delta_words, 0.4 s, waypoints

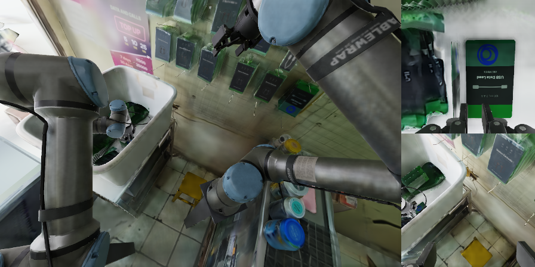R 129 227 515, -20 88 43, 92 2 40, 88. L -315 903 553, 0 100 0, 43 0 90, 19. Camera 663, 15 80 59, 98 -19 0

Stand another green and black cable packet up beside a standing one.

L right 10 down 4 away 25 tipaway 0 open 1
